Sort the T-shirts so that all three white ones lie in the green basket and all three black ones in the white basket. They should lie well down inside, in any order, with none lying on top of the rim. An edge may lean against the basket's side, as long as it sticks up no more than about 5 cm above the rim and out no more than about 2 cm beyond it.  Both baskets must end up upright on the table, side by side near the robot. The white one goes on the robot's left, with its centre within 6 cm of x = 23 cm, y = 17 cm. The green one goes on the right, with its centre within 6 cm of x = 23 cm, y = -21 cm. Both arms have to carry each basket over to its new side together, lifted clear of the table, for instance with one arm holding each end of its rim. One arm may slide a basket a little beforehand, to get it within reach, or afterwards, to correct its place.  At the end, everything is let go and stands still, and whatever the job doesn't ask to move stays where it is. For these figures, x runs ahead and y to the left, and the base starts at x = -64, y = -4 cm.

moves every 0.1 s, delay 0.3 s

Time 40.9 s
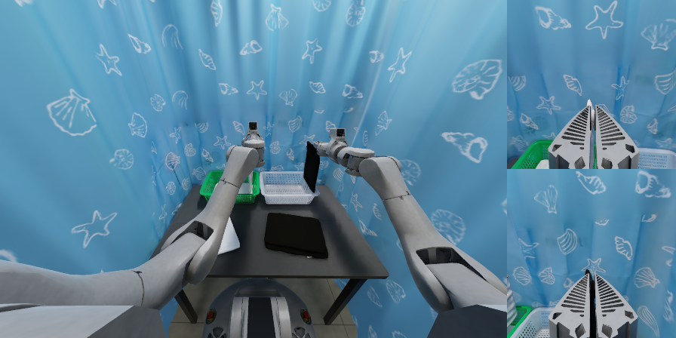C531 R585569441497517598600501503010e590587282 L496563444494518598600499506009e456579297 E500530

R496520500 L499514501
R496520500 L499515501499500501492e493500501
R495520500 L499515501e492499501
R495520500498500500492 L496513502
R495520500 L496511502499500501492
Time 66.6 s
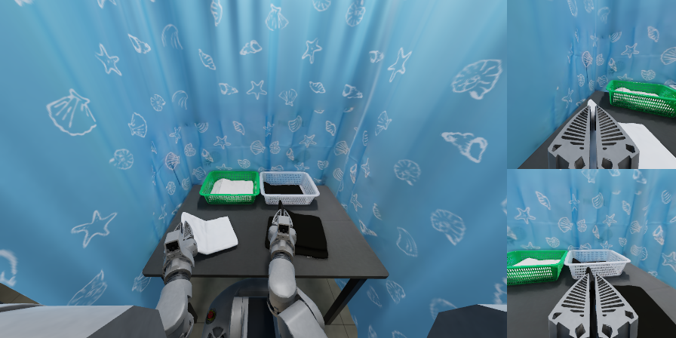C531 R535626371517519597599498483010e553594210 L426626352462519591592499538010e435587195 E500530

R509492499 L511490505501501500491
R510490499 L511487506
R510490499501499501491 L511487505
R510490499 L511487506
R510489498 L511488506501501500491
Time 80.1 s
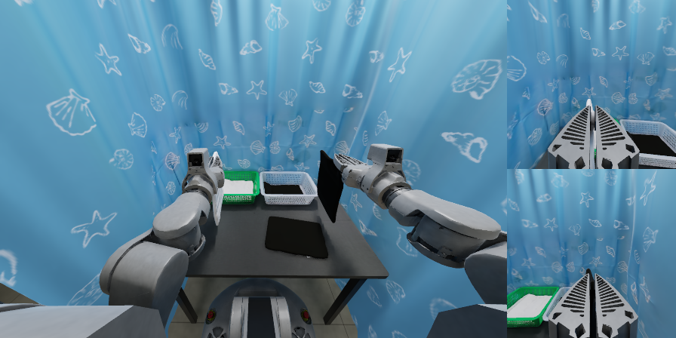C531 R578556373498509600600500502010e581599227 L463560374491508599600499509009e447602229 E500530

R500500512499500500492e512499517 L506500512
R500499514e510500520 L506500514
R500498514 L506499514
R500499513 L506499514499500500491
R500499513 L506500514
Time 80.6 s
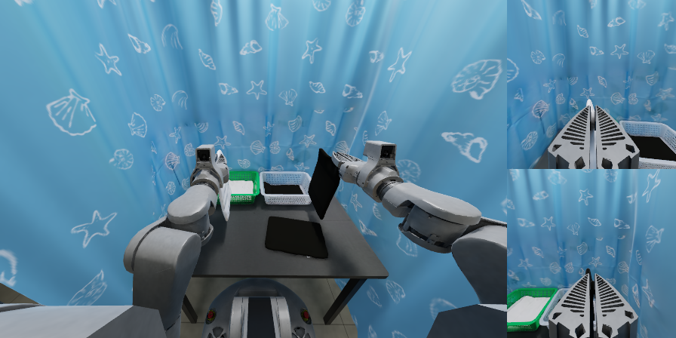C531 R579556378499509600600501501010e584600234 L465560380491509599600500509009e450602237 E500530

R500500514 L506499514
R500499511e510497514 L504499511
R502499510499500499492e511497514 L504499511
R500498512 L505499512
R501498513 L506498514499499500491
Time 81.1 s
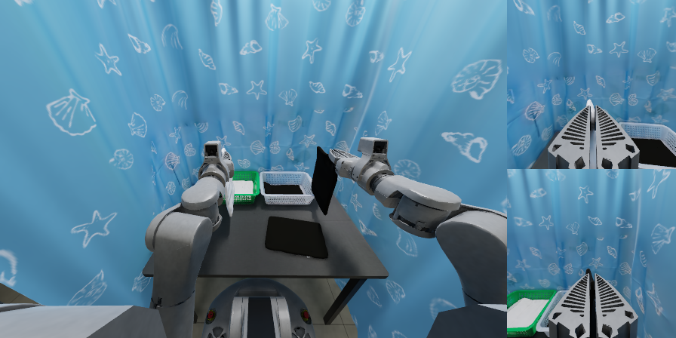C531 R579556385498510600600501502010e585600241 L468560386491510599600500509009e453602244 E500530

R501499513 L506497514
R501499514 L505498514
R501499514 L505499514
R502497514499501500492 L505499514
R502497510e508496512 L503497511
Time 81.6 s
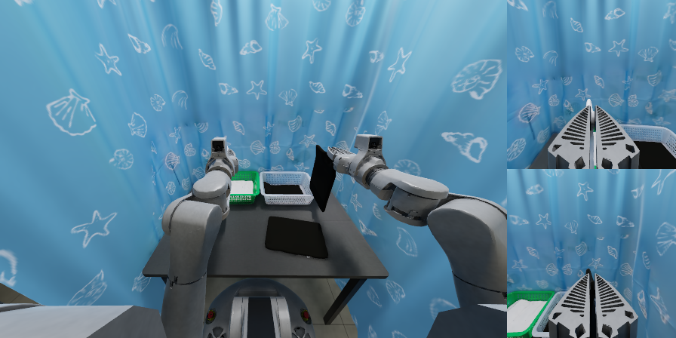C531 R579556390498511599600501502010e588599247 L471560392491511599600500509009e456602251 E500530

R500498510e510496509 L503497511
R501498512 L504497513
R501498514 L505497514500500499491e499496517
R501497514 L505497514e498496518
R501497513 L504497514
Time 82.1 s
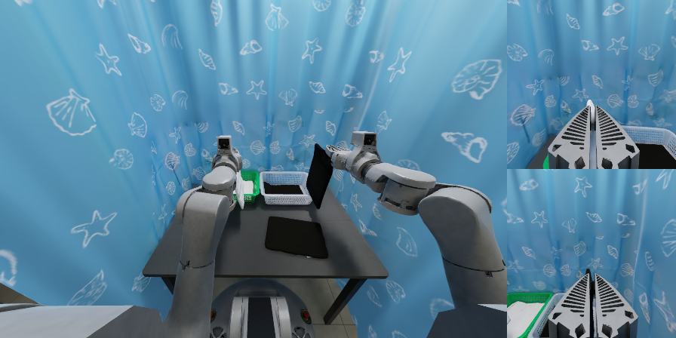C531 R580556396499512599600501501010e590598253 L474560398491512599600500509009e458601256 E500530

R501497513 L505498515
R502497514 L506497515499500500491
R501496511 L504497511
R501496510500500499492 L504498511
R501497512 L505500512e496496513
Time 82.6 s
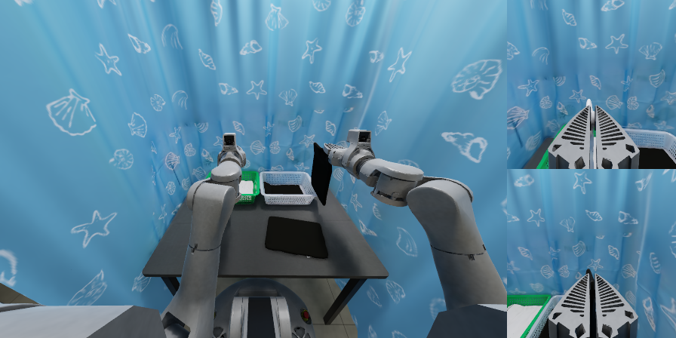C531 R580556402499512599600501501010e591597257 L477560405491512599600500509009e458599263 E500530

R501499514 L506499514e495495515
R501498514 L503496515
R501496513500500500492 L504496515
R502496513 L505497514
R501498514 L506497514
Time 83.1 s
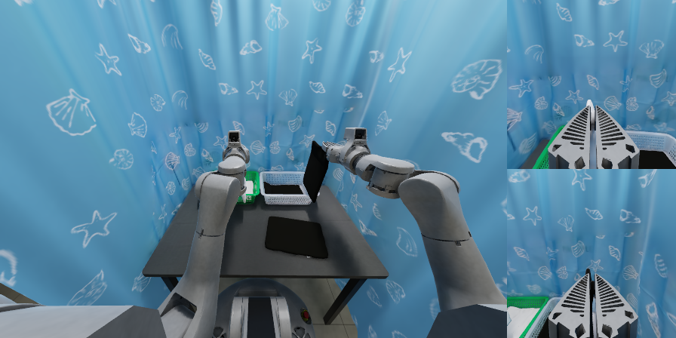C531 R581556408499513599600501501010e591595262 L480561411491513599600500509009e458597269 E500530

R500498511 L504497511e496494514
R501496510500500499492 L504497511e495494515
R501497512 L503496513500500500491
R501498513 L505496514
R501497513 L506496514499500500491
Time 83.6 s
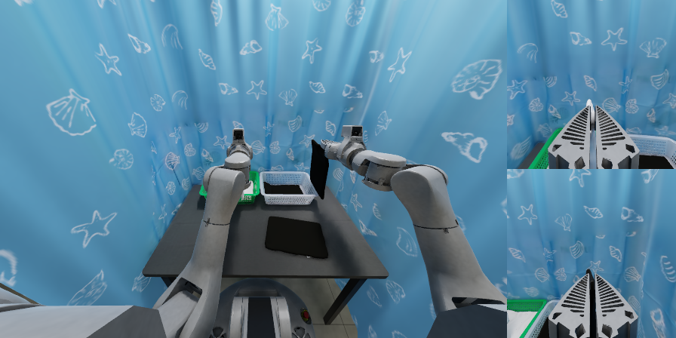C531 R581556414498513599600501501010e592594268 L483561418491513599600500509009e459594275 E500530

R502496514500500499492 L506497514
R502497514 L506497515e496491516
R502496514 L506498515e493491516
R501496510 L502496511
R501496510500500500492 L504496511
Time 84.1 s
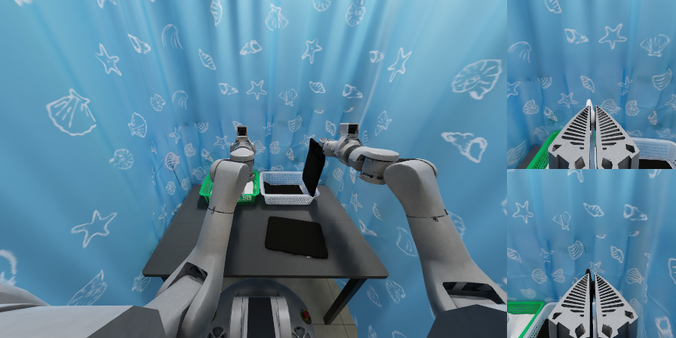C531 R582556420498514599600501502010e592592272 L486561424492515599600500508009e459591280 E500530

R501497512 L506497513
R501497514 L507497514
R501497514 L506496514e497490515
R502496514 L506496514e495489516
R502496513500500499492 L504495514500499500491
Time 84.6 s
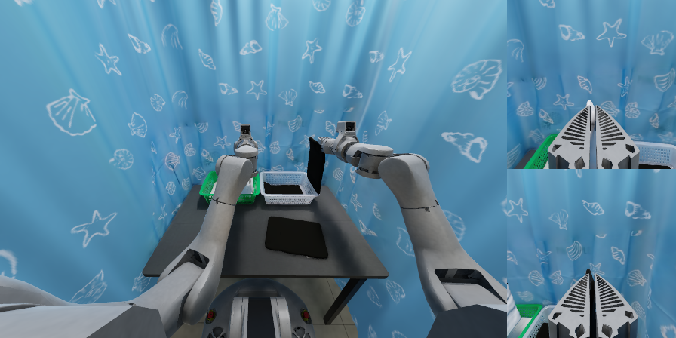C531 R582556425498515599600501502010e592590276 L488561430491515599600500509009e458588285 E500530

R502496513 L505496514
R501496510 L505496511
R502500510500500500492 L504499510e495491511
R503505511499500500492 L505503511499500500491e494491511
R504508511 L504504512
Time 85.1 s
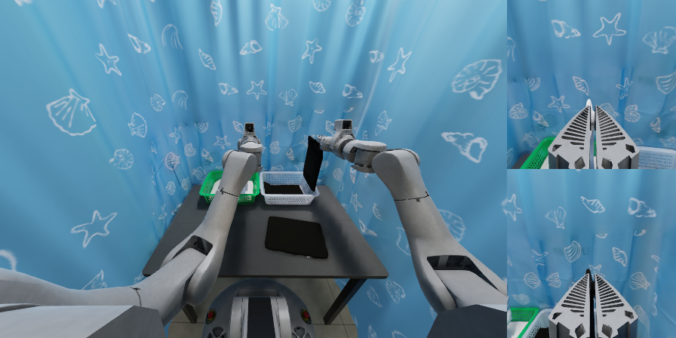C531 R583556431498515599600501502010e592588281 L491561436491515598600500509009e458584291 E500530

R503507511 L505503512
R503507511 L507504512
R503507511499500499492 L508504511499500500491
R503509507 L506505507e496492508
R503510504 L503505504e493495506
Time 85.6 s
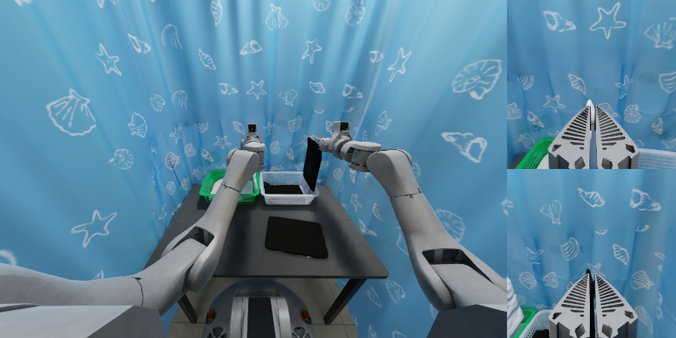C531 R584560436498517599600501502010e591587282 L494564442491517598600500509009e457581295 E500530

R503513502 L499507504
R503517502499500499492 L500509503
R503517502 L502509502499500500491
R502516502499500499492 L502511502
R502517501 L502511502
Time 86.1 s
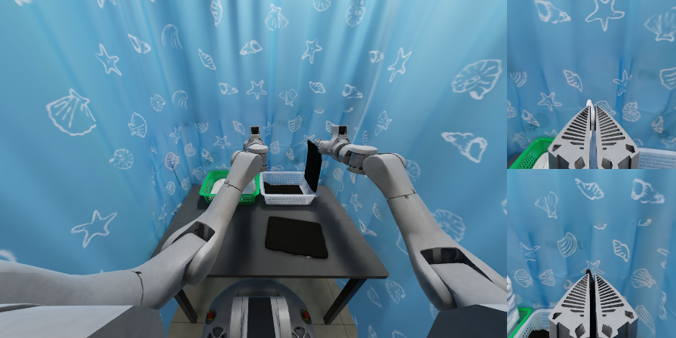C531 R585565439498517598600501502010e592587282 L496568445491518598600500509009e456579297 E500530

R502513501499500500492 L502507501e495498503
R498512501 L498508500499500500491e492499502
R493512501499500500492 L491508501
R491514500 L490509502
R492514500499501500492 L491511501499500500491
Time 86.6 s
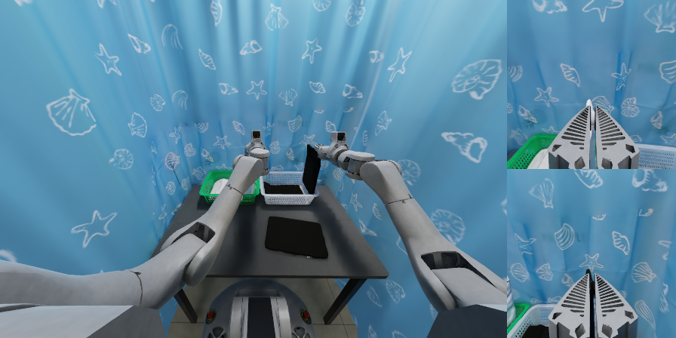C531 R586572440498519598600501502010e592588280 L498573445491519598600500509009e456579297 E500530

R492514501 L490513500
R491514501499500500492 L490513500
R492515500 L491512500499500500491
R495510500 L493507500
R493510500498500499492 L492507500
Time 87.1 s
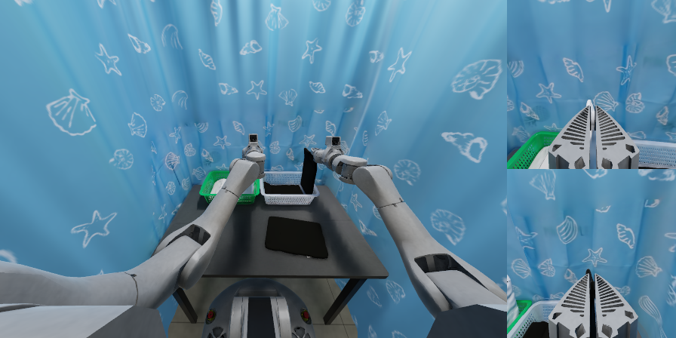C531 R582578440498520598600502502010e589590279 L494578445491520598600501509009e453580296 E500530

R491510500 L490509500499500500491
R489511500 L488510499
R489511500499500500492 L488510499499499501491
R488512500 L488511499
R488513500 L487511499499500500491
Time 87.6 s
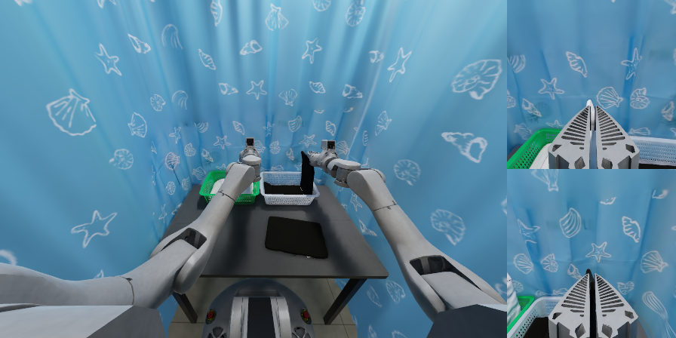C531 R578583440498521598600502502010e587591278 L490582445491521597600501509009e450582294 E500530

R489513500499500500492 L486511499
R492509500 L490509499499500500491
R492509500499500500492 L491508500
R490511500 L490509500499500500491
R488512499499500500492 L487511499
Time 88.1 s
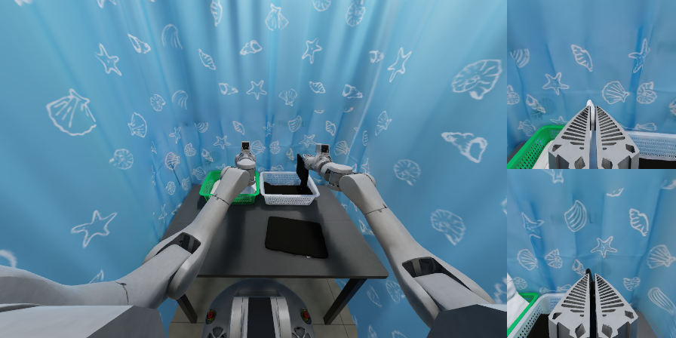C531 R573588440497522597600503502010e584592278 L485587445491522597600502509009e447583292 E500530

R488512499 L487511499499499501491
R489512500499500500492 L488510499
R489512500 L488510499499500500491
R489512500499501500492 L487511499498500500491
R491509500 L489508499
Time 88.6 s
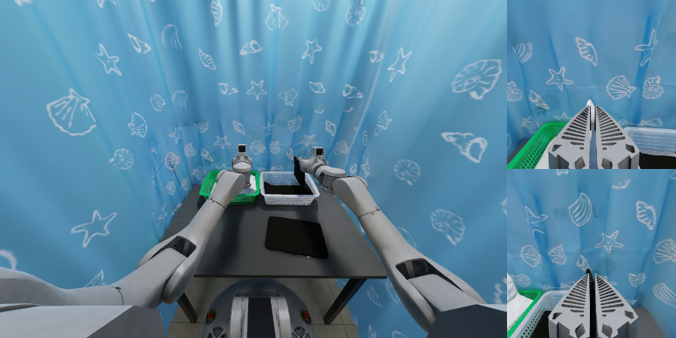C531 R568592440497523597600504502010e581593277 L481591444490523597600503509009e444584290 E500530

R490509500499500500492 L491509499
R489510500 L489511499
R488511500499500500492 L488512499499500501491
R489510500 L487512499
R489510500 L487511499
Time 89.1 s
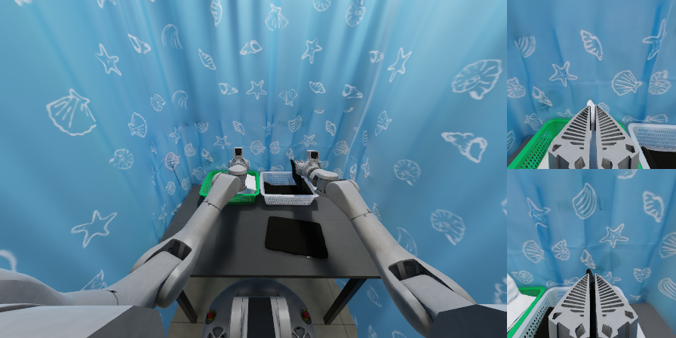C531 R563597440497525597600505502010e578594276 L476596444491525596600503509009e441585289 E500530

R488510500499500500492 L487511499499499500491
R488511499 L487512499
R491508500 L490509500499500500491
R491508500499500500492 L490509500
R490510500 L489509499499500501491
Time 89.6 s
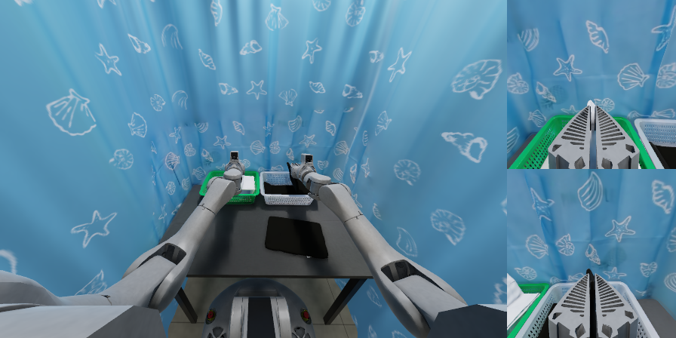C531 R558602440497526597600506502010e575595276 L471601443490526596599505509009e439586287 E500530

R488510500 L487511499
R488509501 L487511499498499500491
R488509501499500500492 L487511499
R488509500 L488512499
R488508501 L487513499499500501491
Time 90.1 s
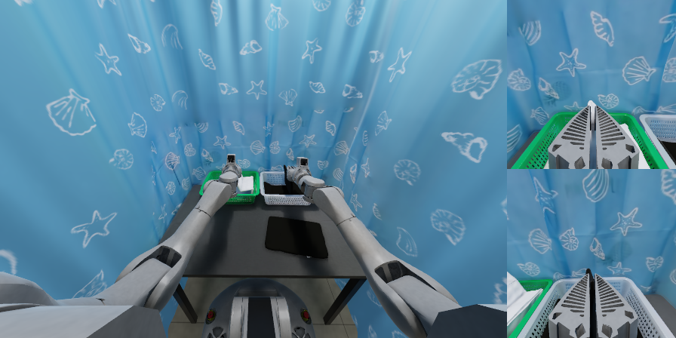C531 R553607440497527596600506502010e572595276 L466605443490527596599506509009e436587285 E500530

R491506501 L489509499
R491506501499500500492 L489508499
R489507500 L488510499499500500491
R487509500 L487511499
R488510501499500500492 L487511499498500501491
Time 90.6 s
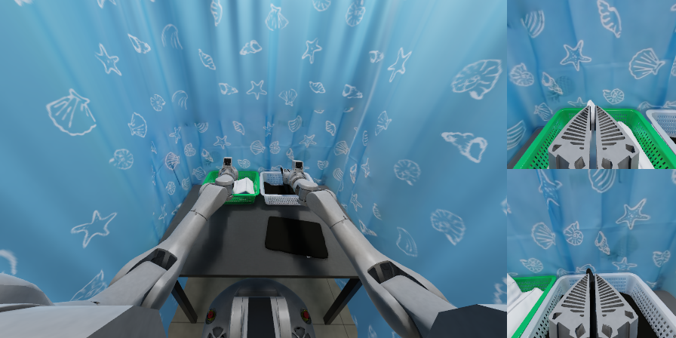C531 R548612440497528596600507501010e569596275 L462610442490528595599506509009e434587284 E500530

R488510501 L488512499
R488509501 L487513499
R488509500 L487513498
R491506501500500500492 L490509498
R491506501 L490509499499499500491
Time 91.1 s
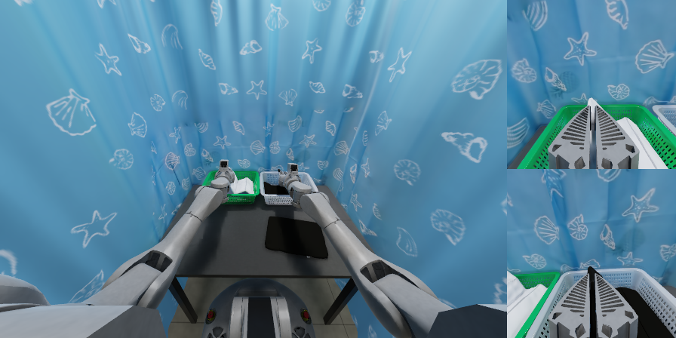C531 R542617439496530595600508501010e565596276 L456615442490529595599508509009e431587282 E500530

R489507501499499500492 L489510499
R487508501 L487511499498500500491
R487508501e487499501 L487511499
R487508501e486499500 L487512499
R487509500499500501492 L487512499499499501491
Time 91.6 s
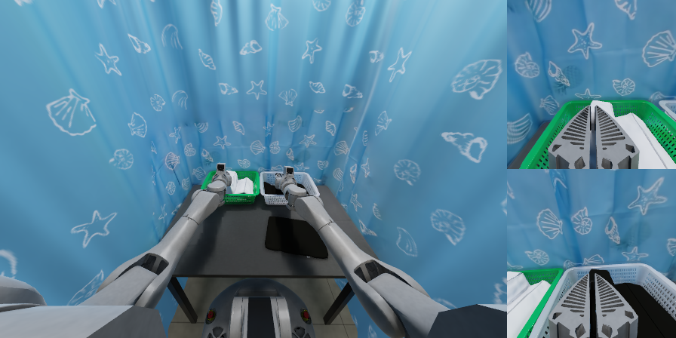C531 R538621439496531595600509501010e562595276 L452619441489530595599508509009e429587281 E500530

R487511499 L487511499
R490507500 L490508499
R490506501 L489508499
R489506501499500500492 L487509499499500501491
R487508501 L486510499
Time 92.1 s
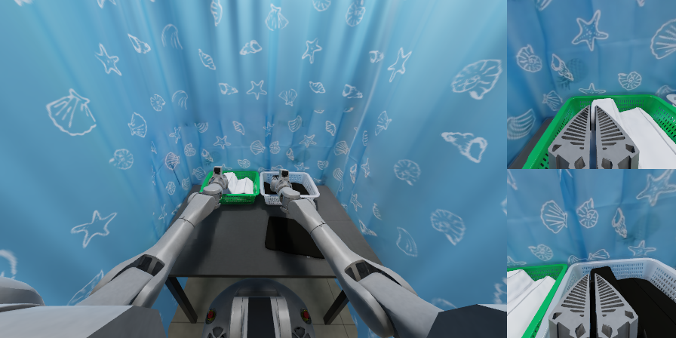C531 R532626439495532595599510502010e557595276 L447624441489531594599509509009e427587280 E500530

R487508501 L486510499
R488508501 L486511499499499500491
R488507501 L486510499
R488507501499500500492 L488509499499500501491
R490505501 L489508499
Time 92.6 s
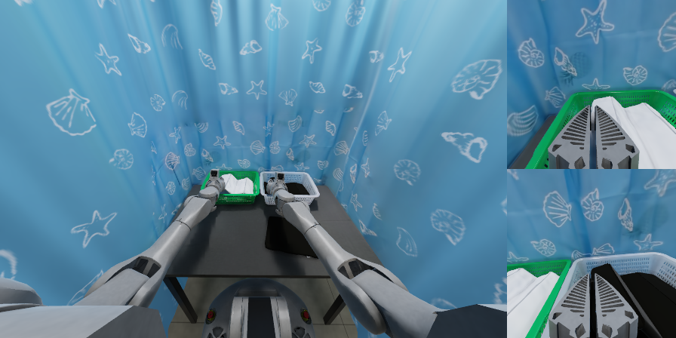C531 R527631439495533594599511501010e554594277 L442629440489532594599509509009e426587279 E500530

R494501501500500500520 L493505499499500500519
R497499501501500500520 L496502500499499500519
R499498501501499499517 L498500500499499500517
R498498501
R499498501
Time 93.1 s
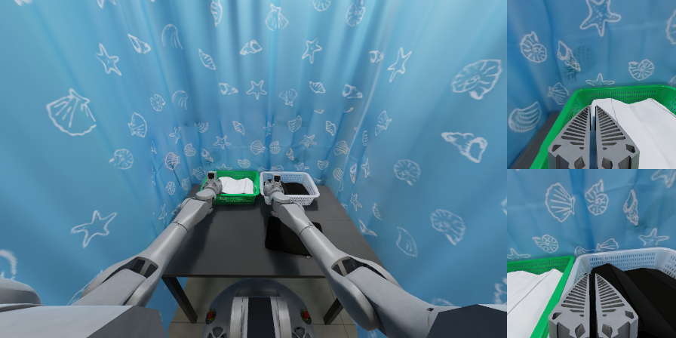C531 R524634439495534594599512501018e551593277 L439632440488533594599510509017e424586279 E500530

R498498500
hold
R500494499500500499518 L500494499501500500518
R501488498500500499518 L500488498501500500518
R502485497500500499511 L500487496500500499510
